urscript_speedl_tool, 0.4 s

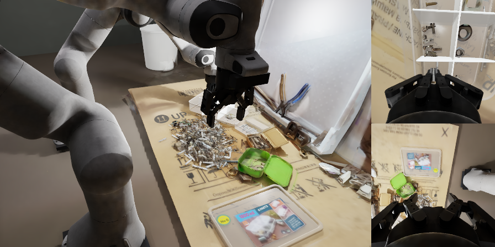R 108 345 570, -3 100 -1, -90 -3 -44, 85. L 142 616 1260, 0 100 0, -58 0 -81, 6. Camera 647, 0 53 85, 100 0 0

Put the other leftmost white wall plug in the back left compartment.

speedl(in_tool([0.000, 0.000, 0.000, 0.00, 0.00, 0.00]), a=5) # right
rq_move(0) # right
speedl(in_tool([0.003, -0.002, 0.003, 0.00, 0.01, 0.00]), a=5) # left
rq_move(198) # left
